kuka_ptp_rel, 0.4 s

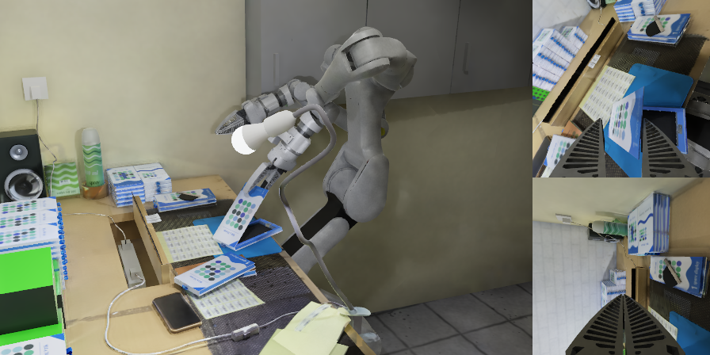R joints -127 12 10 -167 97 -14 -57, 434 -253 267, 92 0 -39, -39 0 -92, 0. L joints -39 49 143 -153 -105 28 57, 418 84 161, 59 -19 -78, -75 -50 -44, 64. Camera 972 1679 820, -33 -88 -34, -94 35 0

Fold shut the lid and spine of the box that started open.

L: PTP_REL {A1 2.17, A2 -20.80, A3 -4.59, A4 5.96, A5 -10.50, A6 1.41, A7 1.04}
L: GRIP(64.5)
